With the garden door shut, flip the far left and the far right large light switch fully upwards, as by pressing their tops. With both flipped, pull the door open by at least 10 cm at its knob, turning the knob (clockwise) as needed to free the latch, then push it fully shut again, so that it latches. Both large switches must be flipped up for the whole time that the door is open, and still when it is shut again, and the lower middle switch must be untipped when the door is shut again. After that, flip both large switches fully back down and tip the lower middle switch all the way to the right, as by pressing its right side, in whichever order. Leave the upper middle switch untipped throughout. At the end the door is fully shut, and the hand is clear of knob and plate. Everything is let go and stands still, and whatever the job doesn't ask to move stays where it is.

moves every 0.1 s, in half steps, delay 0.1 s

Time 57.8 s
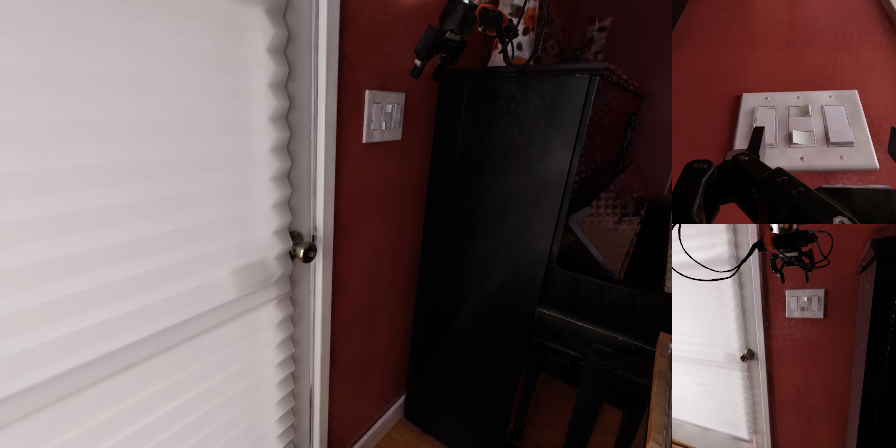C518 R548488477464587534432500427088e626425349

hold
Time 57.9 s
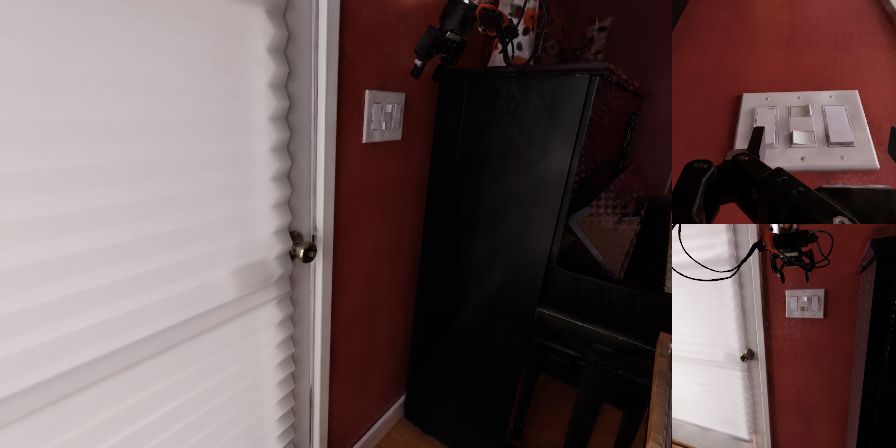C518 R549488477464587534432500427088e626425349

done
